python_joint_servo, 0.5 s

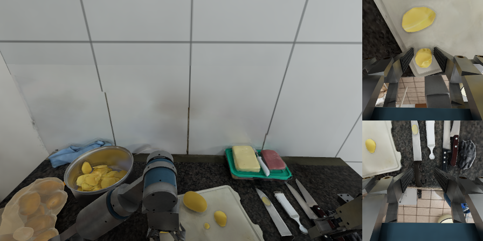R joints 158 -50 -100 -125 95 149 67, 289 -388 140, 26 0 -97, 0 -100 1, 52. L joints -123 -111 156 -100 -29 128 -78, 318 42 21, 0 -1 -100, -11 -99 1, 49. Torso joints 62. Base. Camera 43 4 641, 87 -2 -50, -2 -100 0
right.servo_j([2.762, -0.872, -1.747, -2.189, 1.651, 2.596, 1.170])
right.gripper.move(0.052)
left.servo_j([-2.155, -1.932, 2.720, -1.741, -0.513, 2.233, -1.368])
left.gripper.move(0.049)
torso.move(0.062)
base.move(0.000, 0.000, 0.000)

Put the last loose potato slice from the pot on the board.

right.gripper.move(0.054)
left.servo_j([-2.165, -1.945, 2.710, -1.743, -0.524, 2.255, -1.373])
left.gripper.move(0.052)
